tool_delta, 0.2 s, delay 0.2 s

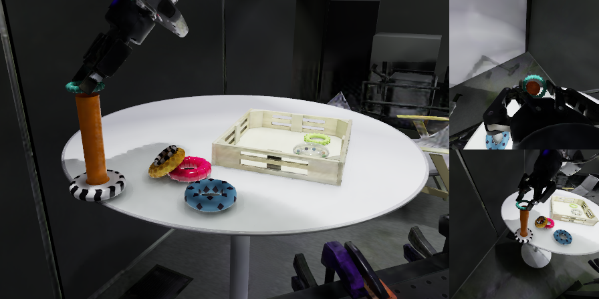R -245 156 673, -58 74 -33, -48 1 87, 64. Camera 366, 0 38 93, 100 -1 0

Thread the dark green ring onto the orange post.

R474502531500500500460
